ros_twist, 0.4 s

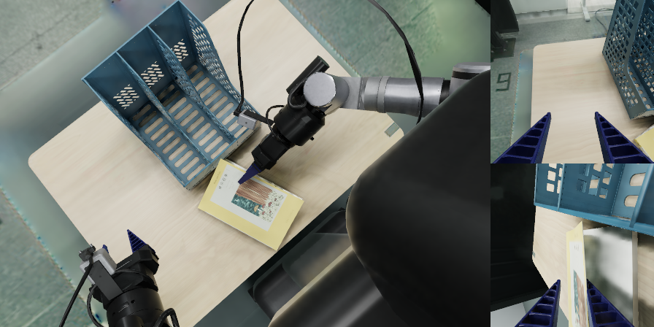R 267 10 79, 5 84 -54, 21 -53 -82, 30. L 317 291 209, 80 -11 -58, -14 -99 0, 53. Camera 170 86 978, 13 -11 -99, -65 -76 0

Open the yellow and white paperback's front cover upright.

right_twist: {linear: {x: 0.023, y: 0.016, z: 0.012}, angular: {x: -0.07, y: 0.17, z: 0.28}}
right_gripper: {position: 0.030}
left_twist: {linear: {x: 0.000, y: 0.000, z: 0.000}, angular: {x: 0.00, y: 0.00, z: 0.00}}
left_gripper: {position: 0.052}
